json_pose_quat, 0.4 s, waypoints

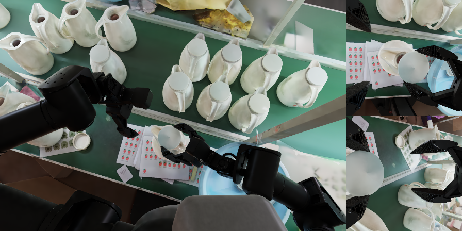R 288 148 260, 26 79 -56, 96 -27 5, 77. L 310 243 288, -10 -40 -91, -99 -1 11, 92. Camera 175 95 1035, 24 7 -97, 26 -97 0
{"right": {"position": [0.288, 0.148, 0.260], "rotation": [0.265, -0.696, -0.541, -0.390], "gripper": 0.077}, "left": {"position": [0.310, 0.243, 0.288], "rotation": [0.184, 0.704, -0.678, 0.107], "gripper": 0.092}}

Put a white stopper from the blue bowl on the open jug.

{"right": {"position": [0.292, 0.156, 0.235], "rotation": [0.266, -0.701, -0.537, -0.388], "gripper": 0.058}}
